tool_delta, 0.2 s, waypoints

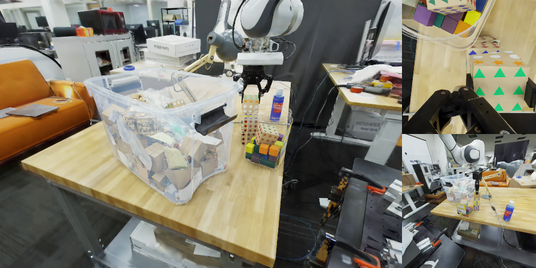R 184 256 706, 1 100 -2, -98 2 18, 56. Camera 433, -1 49 87, 100 2 0

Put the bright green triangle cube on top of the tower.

R503487517499498500460
